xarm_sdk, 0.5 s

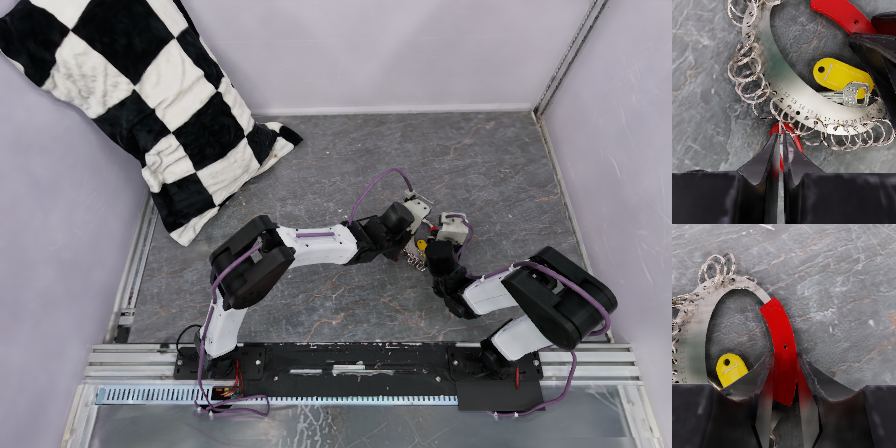R 290 -213 19, 91 -12 -40, -13 -99 -1, 18. L 285 -111 32, 50 -51 -70, -72 -70 -1, 1. Camera -167 14 956, 48 3 -88, 1 -100 -3
right.set_servo_cartesian([289.9, -212.5, 18.6, -178.9, -66.4, -8.5])
right.set_gripper_position(173)
left.set_servo_cartesian([284.7, -110.9, 32.2, -179.5, -45.3, -46.3])
left.set_gripper_position(14)

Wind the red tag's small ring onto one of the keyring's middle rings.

right.set_servo_cartesian([287.9, -210.0, 11.9, -179.3, -64.8, -7.3])
right.set_gripper_position(0)
left.set_servo_cartesian([278.1, -115.5, 32.2, -179.3, -55.6, -46.7])
left.set_gripper_position(1)
